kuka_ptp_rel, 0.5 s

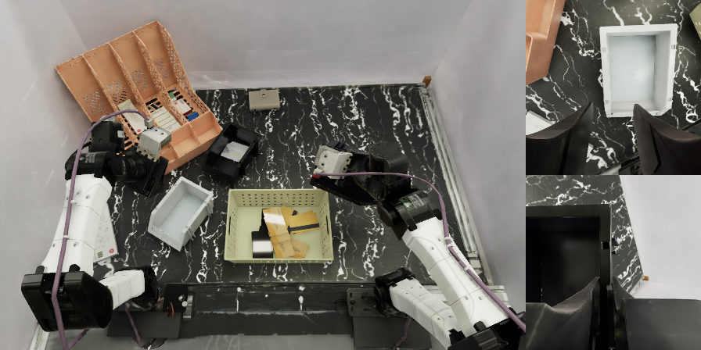R joints 22 50 46 -22 -5 -62, 296 -202 250, 80 42 -43, 57 -27 78, 8. L joints 5 66 62 -58 19 31, 249 285 188, 48 -29 -83, -51 -86 0, 41. Camera -196 -34 984, 51 5 -86, 3 -100 -4

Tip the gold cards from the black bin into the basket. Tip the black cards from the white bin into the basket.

R: PTP_REL {A1 -17.86, A2 14.58, A3 9.29, A4 -5.79, A5 -9.96, A6 14.64}
R: GRIP(0.0)
L: PTP_REL {A1 0.00, A2 0.00, A3 0.00, A4 0.16, A5 0.07, A6 0.00}
L: GRIP(40.9)
